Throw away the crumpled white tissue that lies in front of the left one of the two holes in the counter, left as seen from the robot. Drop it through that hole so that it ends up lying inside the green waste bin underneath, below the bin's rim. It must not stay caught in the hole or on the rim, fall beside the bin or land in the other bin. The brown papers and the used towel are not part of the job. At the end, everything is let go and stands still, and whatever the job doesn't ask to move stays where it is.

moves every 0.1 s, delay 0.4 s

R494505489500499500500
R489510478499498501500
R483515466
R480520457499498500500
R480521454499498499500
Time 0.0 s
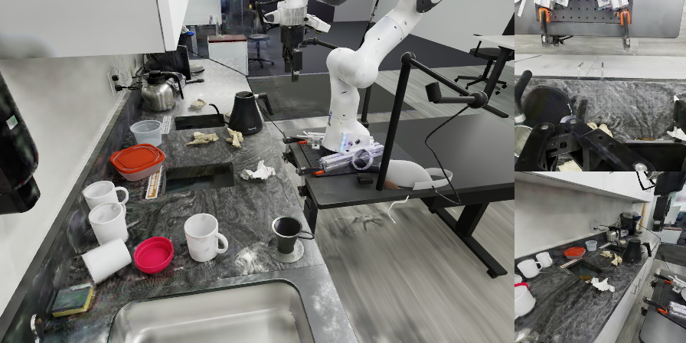C535 R522585510505600505518504402088e628517555

R479521452
R478519451498499499500
R478518450497499499500
R479519451497499499500
R480520451497499498500
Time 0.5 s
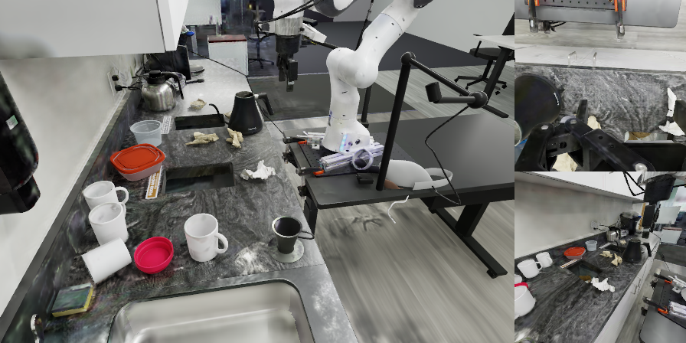C535 R516592500502600505521505402088e620512552

R480521452
R481523452498499499500
R480525453
R480526455498499499500
R480529459
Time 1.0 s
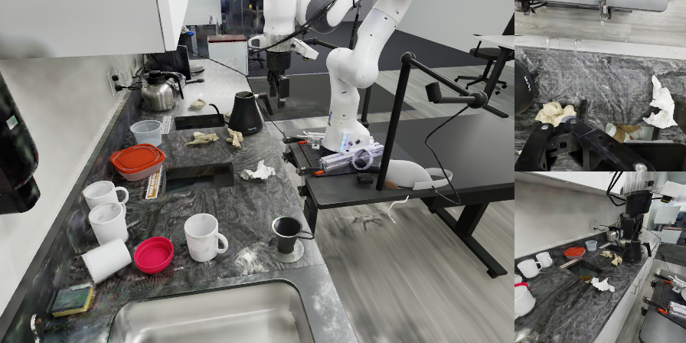C535 R508601485501600504524504403088e606506546

R478531462499499500500
R478531465
R482522474
R484520479500499501500
R485518483
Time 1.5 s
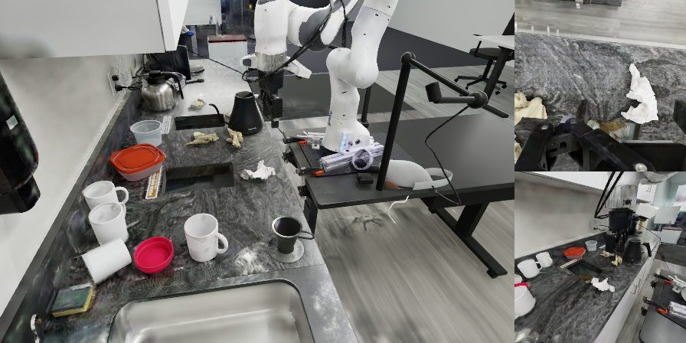C535 R503611471502600501526500404088e591503539

R486517485
R488516487
R489513488501500502500
R490511490
R491509491500499502500
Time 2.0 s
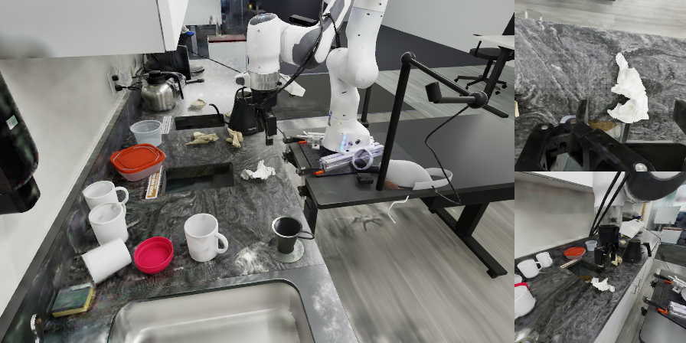C535 R499621463502600500528499404088e578503535

R491508493
R492507493
R492507494
R492507494500499502500
R493505495
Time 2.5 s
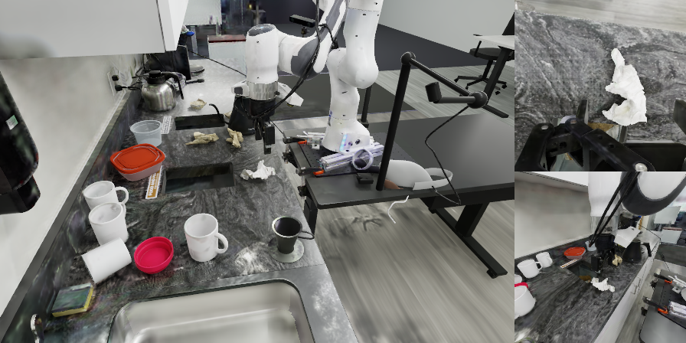C535 R498626461502600500529499404088e573504533

R493502496
R494501497
R494499497
R494499497
R494499497
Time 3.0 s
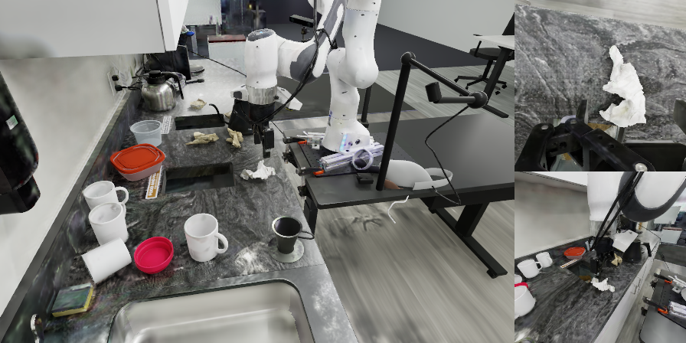C535 R497628460502600499530499405088e571504533

R495499498
R496500498
R497500499
hold
hold
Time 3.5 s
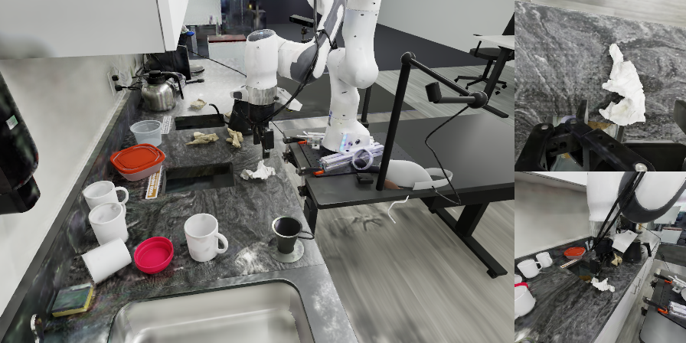C535 R496628459500600500531500405088e570504532

hold
hold
hold
R499513499500498500500
R497527498500496500500
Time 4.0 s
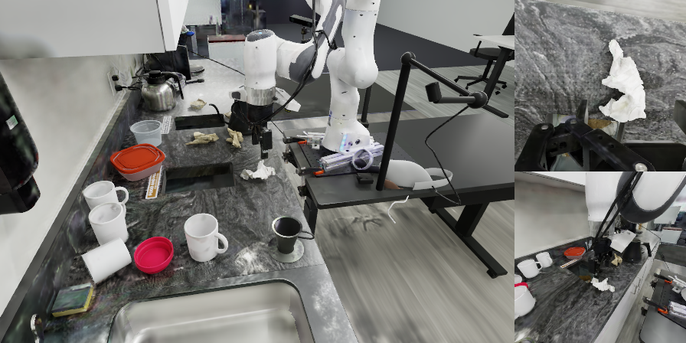C535 R495628459500600500530500405088e568505532

R498537498500495500500
R500542498500495499500
R501539500500495499500
R502532501500496499500
R501520503
R501514504
R500511505
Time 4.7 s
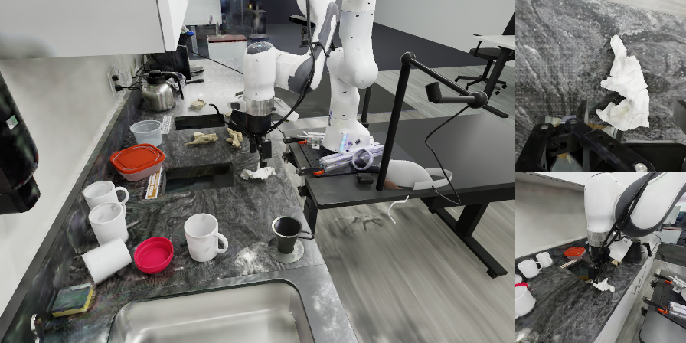C535 R494639458500600500536500407088e562506530

R500510505
R500511505
R501513505
R501510506
R501510506
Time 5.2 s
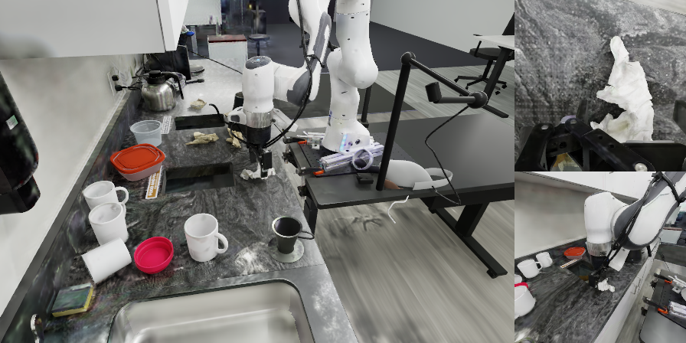C535 R494645457500600500538499407088e556509528

R501510506
R501508506501499500460
R501506506501499500460
R501504506501500501460
R500503506500500501460
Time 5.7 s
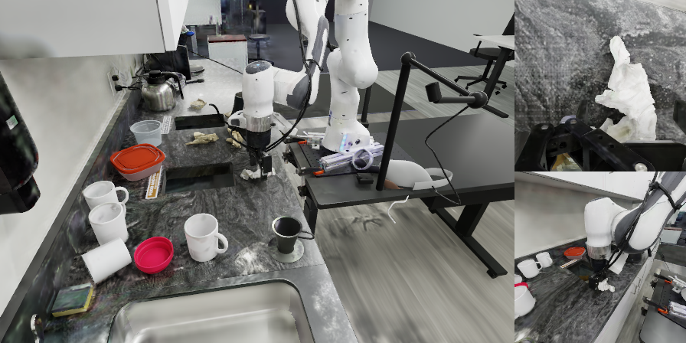C535 R494648457501600499538499407088e554509528

R500502505500500501460
R501502505500500500460
R503501504501499500460
R503500502500499500460
R503499500500499500460
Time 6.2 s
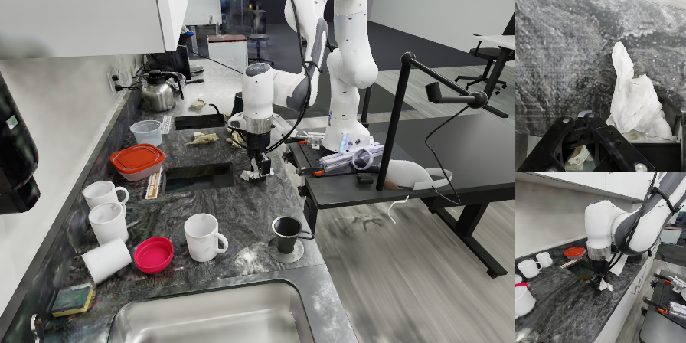C535 R494649457500600500538500407063e553510527

R501498500500499500460
R500498501500499500460
R500498501
R500498501
R500498501
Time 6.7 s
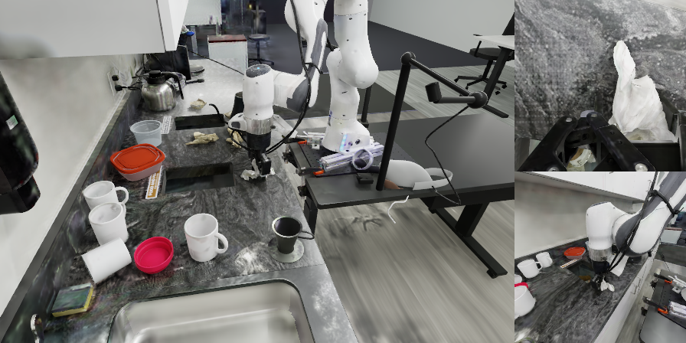C535 R494650458500600500538500407059e553510527

R500498501
R500498501
R500498501
R500498501
R500498501
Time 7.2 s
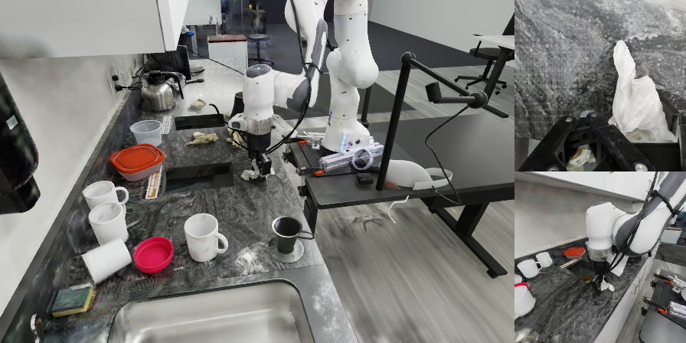C535 R494650458500600500539500408059e553510527

R501498501
hold
hold
hold
hold
hold
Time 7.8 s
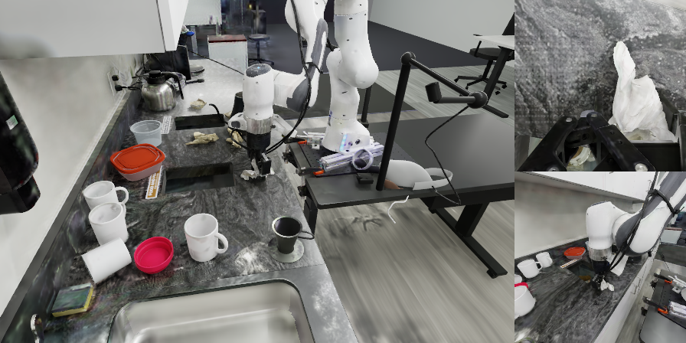C535 R494649458500600500539500408059e553510527

hold
R498489500500501500490
R496477500
R481464503500503500490
R468454505501505500490
R455459506501506500490
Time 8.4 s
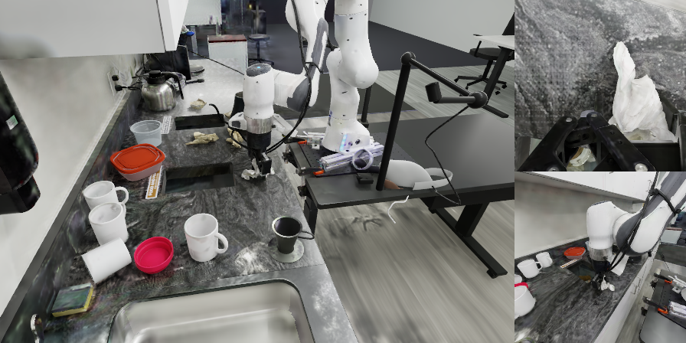C535 R494649458500600500538500408059e555509528

R449470506501505500490
R451483505500505499490
R450496504500505498490
R448506502500505498490
R448512500500504497490
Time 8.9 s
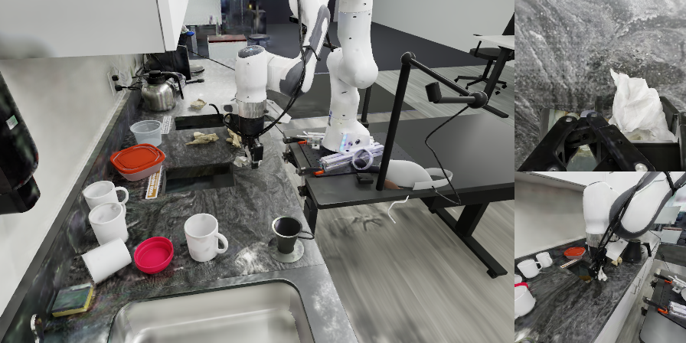C535 R485635461499600500534501406059e558507530

R445521500501504497490
R443527502502503498490
R444529502502503498490
R450533502502503498490
R457533501502503499490
